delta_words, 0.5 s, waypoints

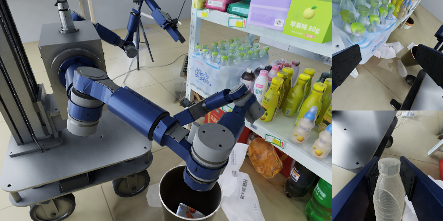R 45 511 690, -49 69 52, 73 0 68, 29. L 69 351 1165, 60 61 -52, -39 -35 -85, 86. Camera 998, 0 56 83, 100 0 0

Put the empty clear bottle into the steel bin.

R right 6 up 44 near 64 tipaway 8 cw 3 tipleft 6 close 29 L tipaway 0 open 1
